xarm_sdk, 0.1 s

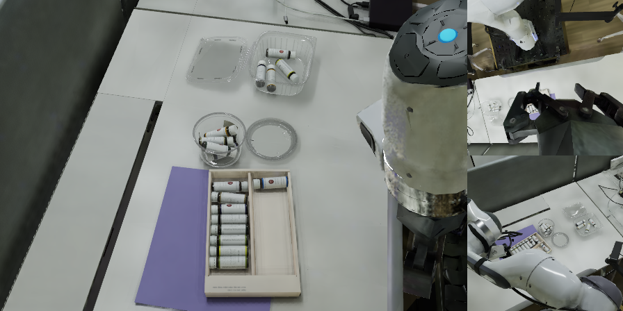R 316 168 440, -27 -9 -96, 20 97 -15, 83. Camera 498 471 996, 9 -58 -81, -99 -16 0
arm.set_servo_cartesian([316.3, 167.6, 439.5, -171.3, -14.2, 166.3])
arm.set_gripper_position(845)

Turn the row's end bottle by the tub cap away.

arm.set_servo_cartesian([323.6, 160.2, 432.3, -171.6, -13.7, 167.3])
arm.set_gripper_position(443)
